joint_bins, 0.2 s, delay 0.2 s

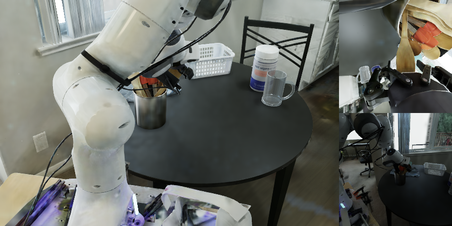R joints -49 41 49 -132 23 212 -13, 668 -70 241, 73 4 -68, 35 84 42, 87. Camera -529 -253 828, 82 15 -55, 18 -98 1

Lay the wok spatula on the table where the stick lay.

128 128 128 127 126 129 129 139
